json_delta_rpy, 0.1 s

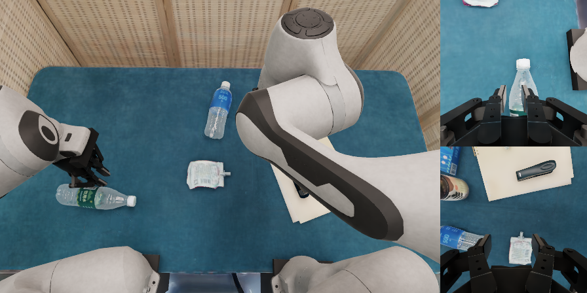R 359 -109 269, 0 -1 -100, -99 -13 0, 55. L 255 321 133, -19 -33 -93, -98 6 18, 22. Camera 68 5 881, 36 -1 -93, 3 -100 2

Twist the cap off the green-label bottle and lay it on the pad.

{"left": {"position": {"x": -0.5, "y": 6.3, "z": -0.1}, "rotation": {"roll": 4.9, "pitch": 0.3, "yaw": -1.1}, "grip": 0.75}}
